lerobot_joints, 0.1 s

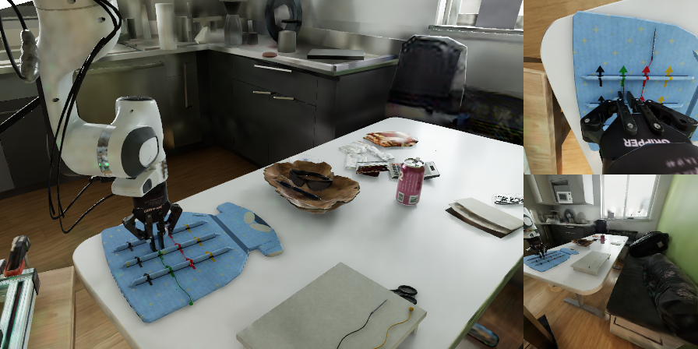R joints 27 23 11 -146 -22 170 138, 322 293 20, 0 0 -100, 98 19 0, 17. Camera 277 -510 572, 32 84 -44, 93 -36 0
{"j1.pos": 27.4, "j2.pos": 22.7, "j3.pos": 10.7, "j4.pos": -146.2, "j5.pos": -22.1, "j6.pos": 169.6, "j7.pos": 137.5, "grip.pos": 19}

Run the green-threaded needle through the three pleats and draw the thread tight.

{"j1.pos": 25.8, "j2.pos": 21.6, "j3.pos": 11.8, "j4.pos": -146.9, "j5.pos": -21.4, "j6.pos": 168.8, "j7.pos": 136.3, "grip.pos": 23}
